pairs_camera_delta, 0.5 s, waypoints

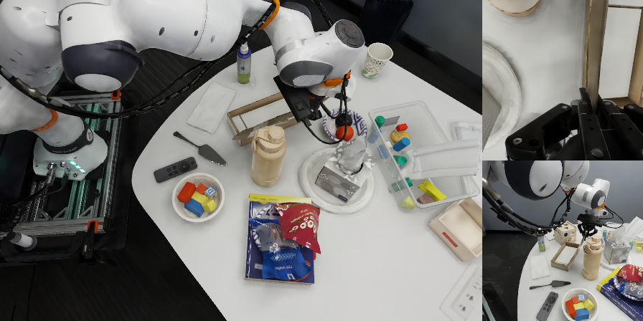R 176 -146 940, -13 32 94, -42 -88 24, 7. Camera 918, 0 -47 -88

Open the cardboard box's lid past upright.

position x=-2 y=+6 z=-6 rotation rx=-3.5 ry=+1.4 rz=-0.6 grip=+23
